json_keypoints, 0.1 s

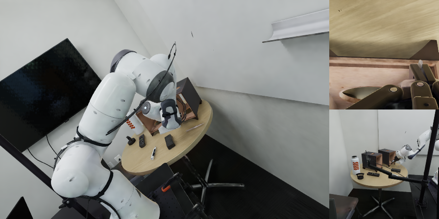R 522 -382 62, 56 -36 -75, 54 84 0, 4. Camera -583 -255 579, 94 -8 -34, -26 -80 -54
{"arm": {"points": [454.8, -338.7, 151.3, 515.9, -391.5, 61.7, 528.7, -371.6, 61.8]}}

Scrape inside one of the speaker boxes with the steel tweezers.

{"arm": {"points": [453.8, -337.6, 154.1, 515.8, -389.5, 64.8, 526.7, -372.7, 64.9]}}
